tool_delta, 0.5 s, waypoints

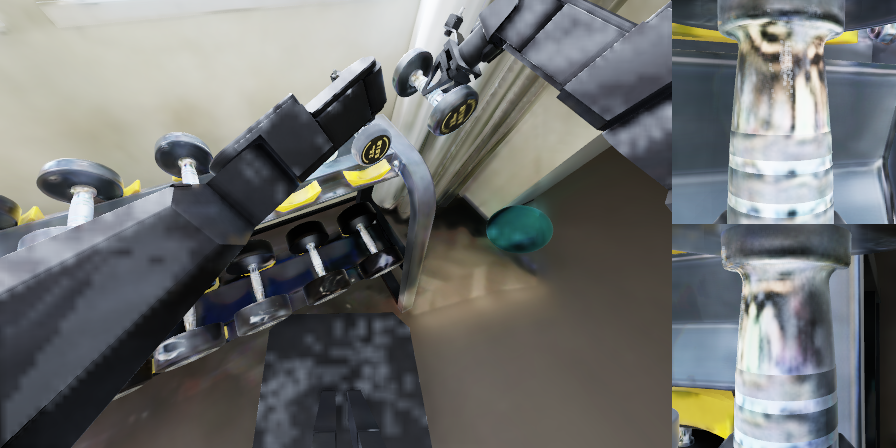R 248 241 548, -44 86 25, 87 33 37, 32. L 62 326 520, 12 87 48, 85 -34 39, 32. Base. Camera 420, 1 86 51, 100 -1 0

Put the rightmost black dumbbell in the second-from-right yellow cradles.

R500500500500500500468 L502497501500500500468 B500500500
